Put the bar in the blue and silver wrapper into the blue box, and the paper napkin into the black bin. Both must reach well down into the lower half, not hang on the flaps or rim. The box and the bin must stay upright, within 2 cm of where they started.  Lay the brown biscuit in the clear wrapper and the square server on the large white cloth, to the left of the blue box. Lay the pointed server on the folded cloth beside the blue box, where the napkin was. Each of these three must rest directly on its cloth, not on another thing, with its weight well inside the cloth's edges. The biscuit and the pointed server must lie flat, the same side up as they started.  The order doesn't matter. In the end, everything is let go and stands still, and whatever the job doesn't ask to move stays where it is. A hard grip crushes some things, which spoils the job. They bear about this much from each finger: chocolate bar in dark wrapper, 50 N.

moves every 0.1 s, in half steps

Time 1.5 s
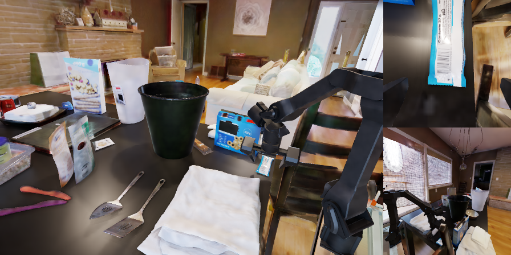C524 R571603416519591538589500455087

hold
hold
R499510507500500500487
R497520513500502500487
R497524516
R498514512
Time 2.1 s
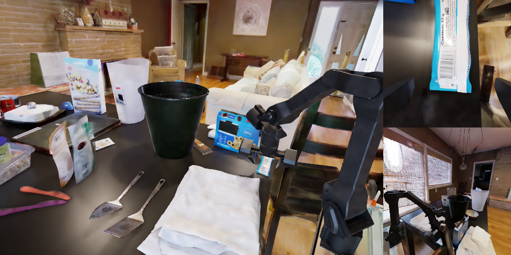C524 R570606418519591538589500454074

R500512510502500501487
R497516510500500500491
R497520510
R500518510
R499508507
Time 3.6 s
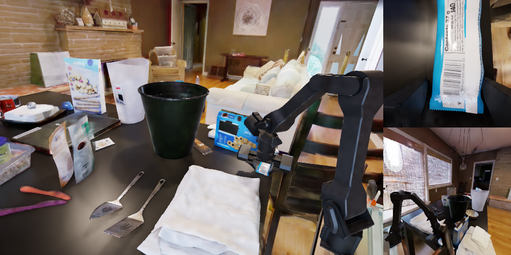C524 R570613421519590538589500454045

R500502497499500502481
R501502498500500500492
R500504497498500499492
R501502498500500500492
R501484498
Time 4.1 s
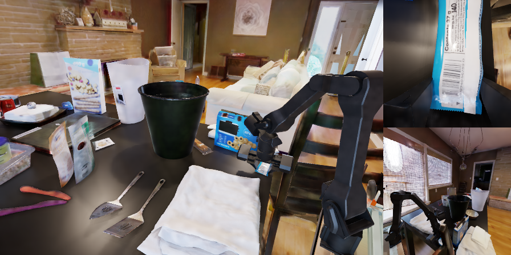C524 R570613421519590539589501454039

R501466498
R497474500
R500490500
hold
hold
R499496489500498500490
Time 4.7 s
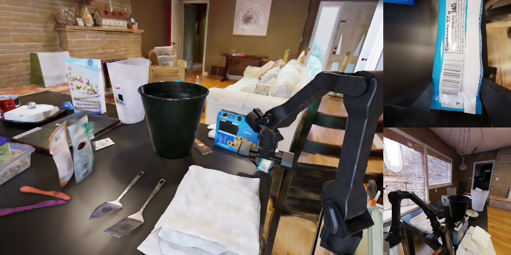C524 R570610420519591538589501454039

R498494477500494500490
R497494472500492500490
R500496482500494500490
R500496482500492500490
R498494477500486500490
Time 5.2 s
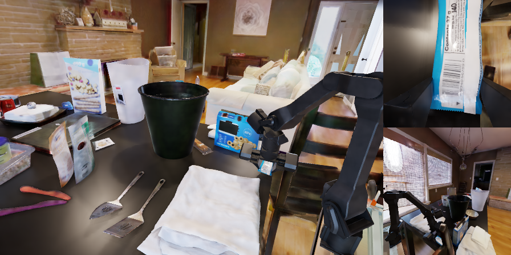C524 R570609414517591539592500460039

R497494472500484500490
R498496483500490500490
R494496482500482500490
R492494478500472500490
R494496482500476500490
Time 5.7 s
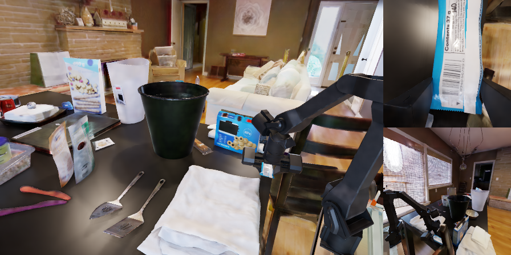C524 R569608408510591541597500477039

R495496493500476500490
R494498498501470498490
R490500502501462498490
R490502510501462498490
R489502517502462501490
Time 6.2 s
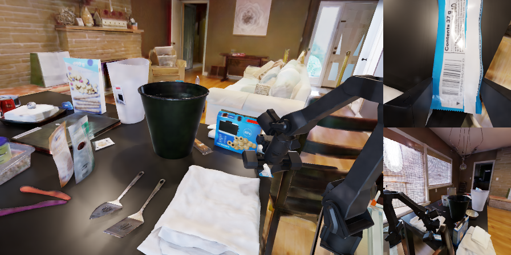C524 R567607408500591542600500501039

R491504521500462500490
R490506525500462500490
R490506528501466498490
R492504519501476498490
R494504521502478501490
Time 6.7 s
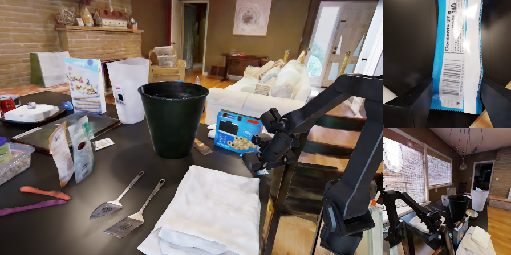C524 R566609413487591540595500531039

R493508525502476501490
R493510525500476500490
R493508525501476498490
R491508526500478500490
R491512526500476500490
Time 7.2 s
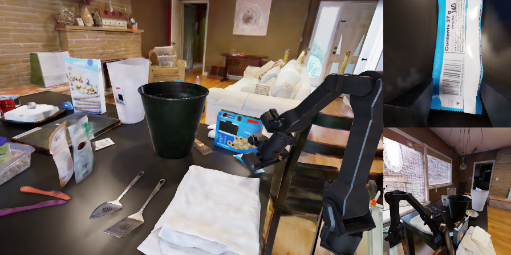C524 R564612418479591536587500550039

R495506519503484500490
R499502507503494500520
R499498502500500500520
R500498500499500502515
hold
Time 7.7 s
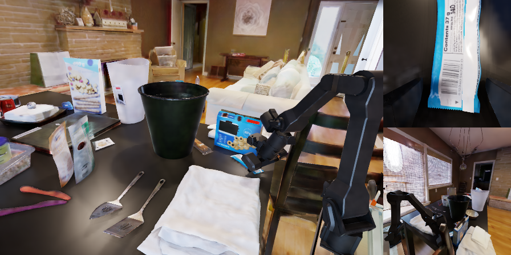C524 R564613420477591536584500554058

hold
hold
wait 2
R502500501514500509500
R501500498526500516500
R504500495532500521500
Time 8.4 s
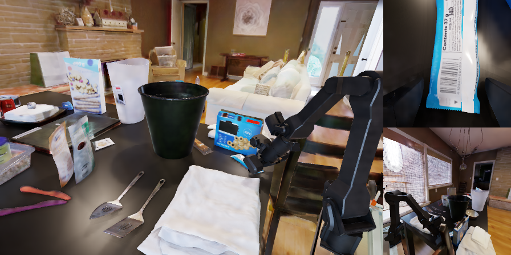C524 R565613419471584545584500554058

R504498495532500521500
R502500494532500521500
R502498494532500521500
R503504493531500522500
R505510494531500522500
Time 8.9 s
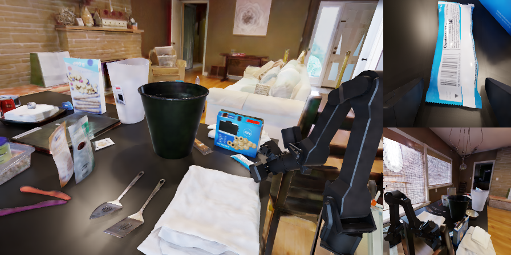C524 R566614417457561566584501554058

R501506496520498514473
R500504497505500504473
R500504497497500500486
R503504497498500499492
R501506496498500499492
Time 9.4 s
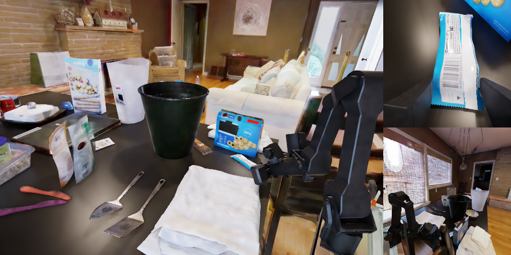C524 R566614417454554570584501554039

R501506496497500500492
R498474499499496494490
R498442499499490489490
R498430506502482478490
R494428513507476472490
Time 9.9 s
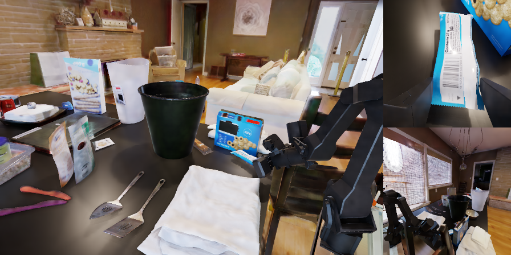C524 R566605417455560566579493561039

R496456512507484482490
R497484503502494494490
hold
hold
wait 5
R501478508503490490490
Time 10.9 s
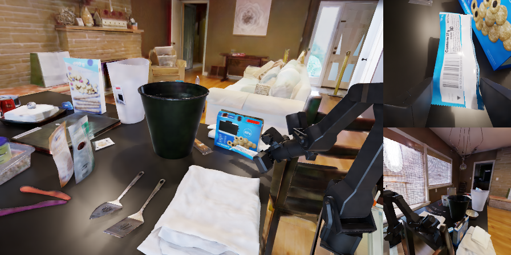C524 R566600418454561564575487565039

R497454516506480477490
R497440523511474470490
R498442524511474470490
R499442527510474472490
R499442527510474472490
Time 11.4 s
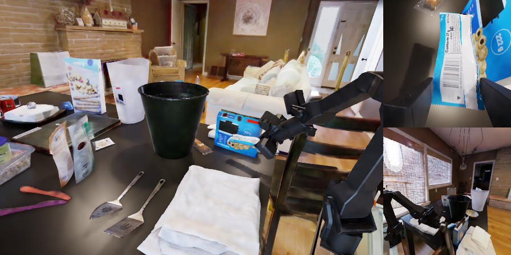C524 R565587424456567559553466578039

R499442527511474470490
R499440530511474470490
R500442531511476470490
R502442530511476470490
R500440531513474472490
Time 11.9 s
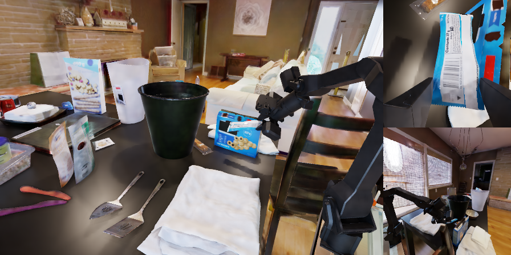C524 R566573431460572557524449582039

R500442531511474470490
R500442531512476469490
R500444531511476470490
R501444534513476472490
R502446532511476470490
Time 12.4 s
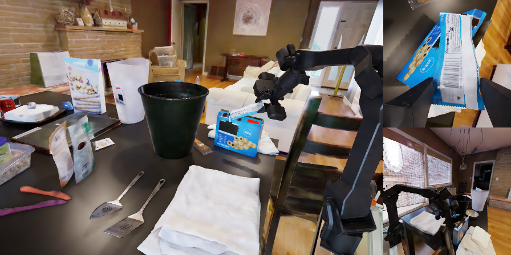C524 R566559439466576556492439579039

R502446532512476469490
R502446532512476469490
R502452532511476470490
R503452534511476470490
R503456534511478468490
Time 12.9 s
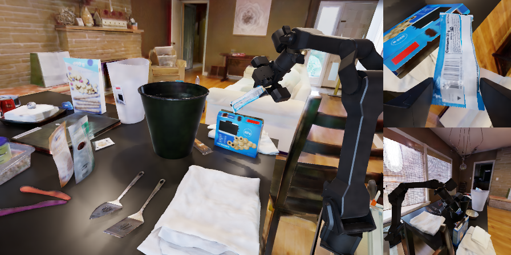C524 R567547448474578557460438567039

R503458531511478468490
R504462529511478468490
R504462529511478468490
R503478518508488481490
R502492507502496494490
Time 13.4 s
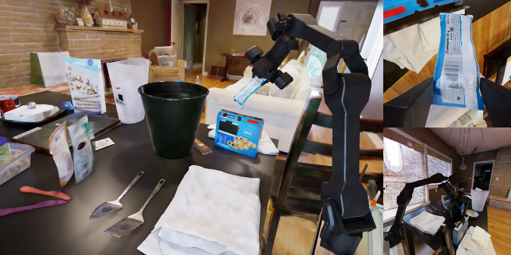C524 R568539454482579559436445554039

hold
hold
hold
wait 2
R492508504502498488490
R484516507503496477490
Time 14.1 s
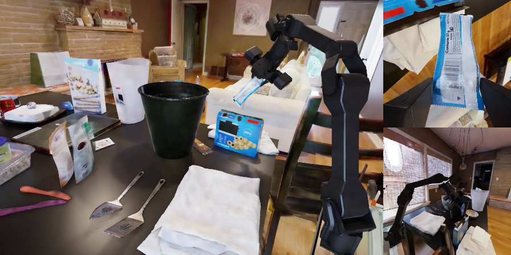C524 R567540454484579559434447554039

R482518509503496474490
R487520507500496474490
R485520506500496474490
R487522507500498474490
R489516504501498483490
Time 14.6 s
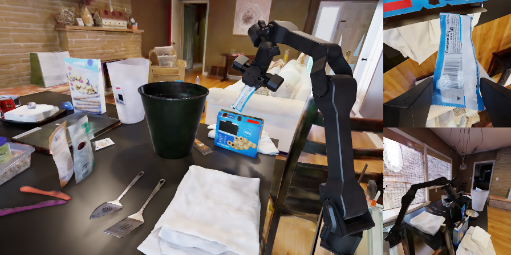C524 R562545456500581559422463550039

R492518504497500487490
R493522505497500487490
R491526505496500486490
R492524504497500487490
R493522505496500489490
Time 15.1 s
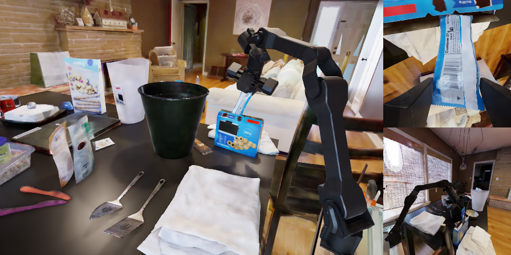C524 R560551457508582557418473551039

R493526505496500489490
R492530504496500489490
R493526502496500492490
R497524503497500495490
R500526503
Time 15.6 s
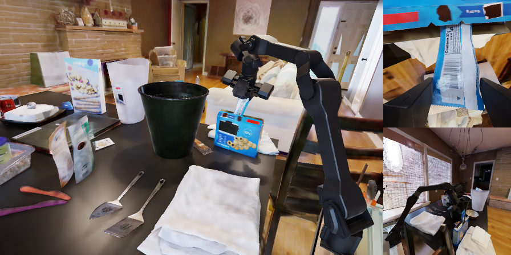C524 R558557458514583554417480551039

R500530503498502496490
R499526502
R497520500
R498522499498500499490
R500520500
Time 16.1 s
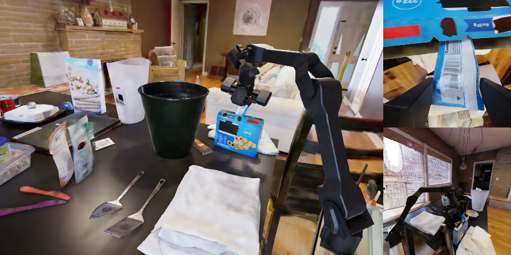C524 R558563458516583553416483552039

R502516501
R499514502500500497490
R500512500
R500510500
R502512501
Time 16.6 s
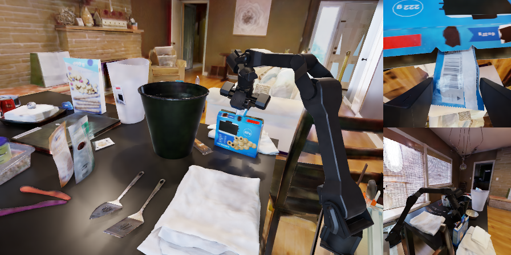C524 R558567458517583553416484552039

R500510500
R499508502
R500508500
R500508500
R500508500498500499490
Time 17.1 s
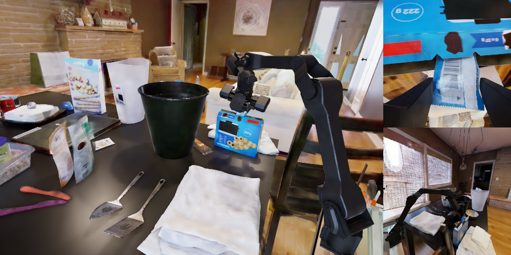C524 R558569458517583553416484552039

R500508500
R500506500
R502508501
R499508502
R502510501
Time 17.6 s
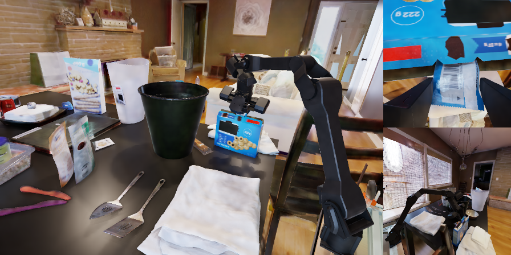C524 R558571458517583552416485552039

R500510500
R500504500
hold
hold
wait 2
R500500500500500497520
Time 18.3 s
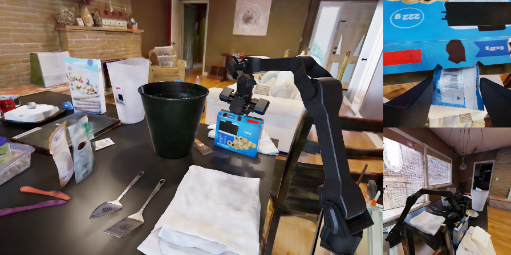C524 R558572458517583552416485552041

R500500500500500497520
R502500501500500500515
hold
hold
hold
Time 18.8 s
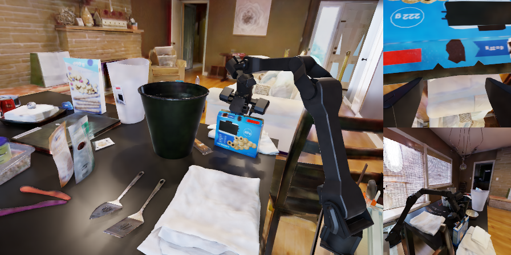C524 R558572458518583552416485552058

hold
R504480511503506513500
R506460521508510525500
R508454532513514531500
R508460538515518533500
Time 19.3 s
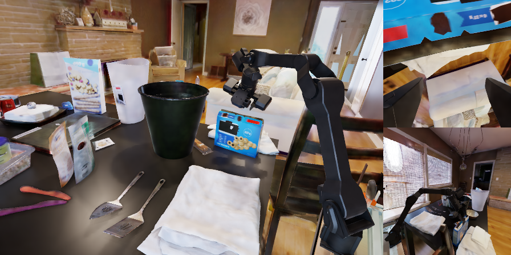C524 R559565462509582556424469557058

R510464539518520532500
R510468539518520532500
R511468540516520531500
R511464540517522529500
R511468540517522529500
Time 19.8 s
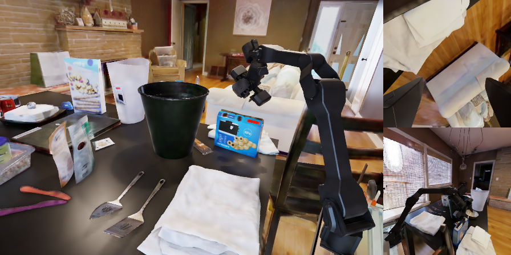C524 R562558472500574567447443563058

R511470540517522529500
R514470540518522532500
R515470538518522532500
R515470538517522529500
R515468538517520529500
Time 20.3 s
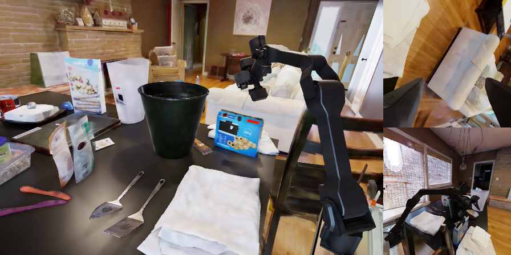C524 R564553480497564577473425561058

R517468537516520531500
R516470534518520532500
R516470534518520532500
R519474534516518531500
R519472534518518532500
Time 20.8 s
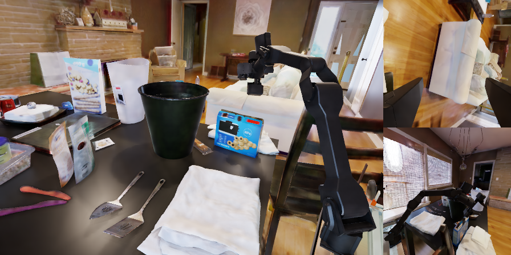C524 R568546490497549587508413549058

R520474532518518532500
R519472531516518534500
R520472529516516534500
R513482519510510519500
R505494507503504505500
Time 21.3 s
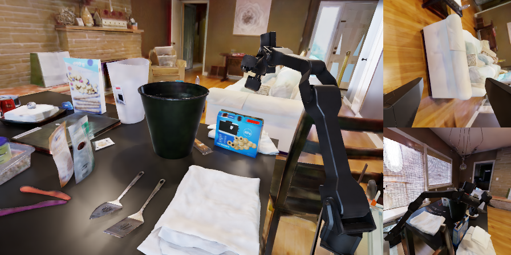C524 R572541497499538593534413536058

hold
hold
hold
hold
R500510503499500504500
R498542509490498515500
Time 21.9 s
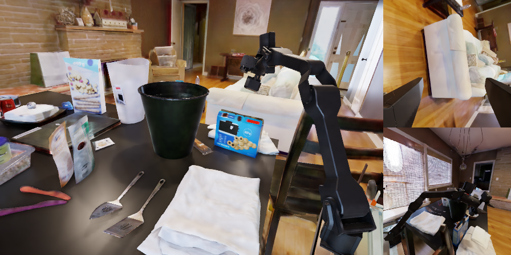C524 R571542497498539592535414537058

R499580517482498529500
R496616520473498540500
R498642519465500549500
R500656510457504556500
R498660499454506560500
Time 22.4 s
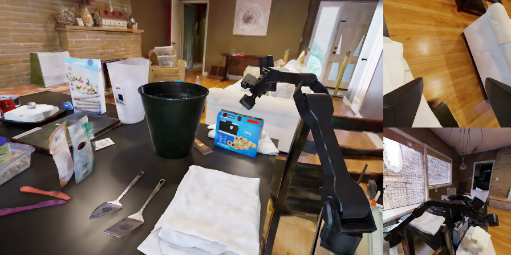C524 R571572500480559579565448555058

R502652491455510559500
R500638484456512554500
R501618480459512547500
R502586481467512538500
R500548490480508522500
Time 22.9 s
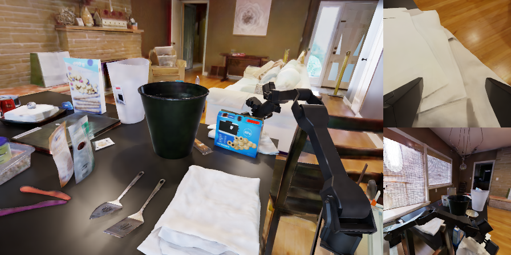C524 R573599497462570560583498555058

R498518496492502509500
hold
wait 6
R502502501
R502506501
R502510501498502499500
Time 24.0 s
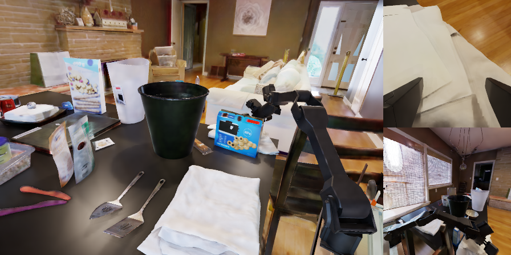C524 R572601497460570559583501555058

R499512502
R499508502
R500508500
R502508501
R503512503
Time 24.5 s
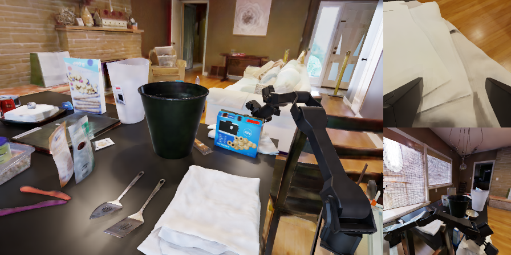C524 R573603497461571559584500555058

R502514501
R502508501
R500508500
R499510502
R500514500
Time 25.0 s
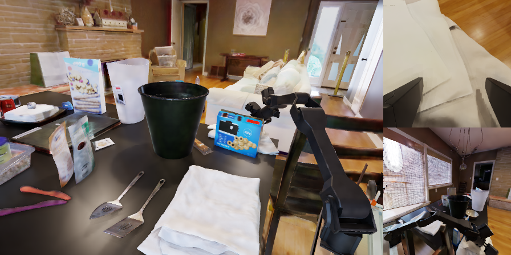C524 R573605498461571559584500555058

R500510500500502500500
R500508500
R502508501
R500508500
R500510500
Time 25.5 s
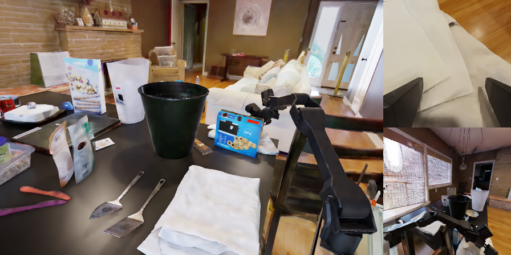C524 R573606498462571559584500554058

R500514500
R500508500
R500510500
R500512500
R500514500
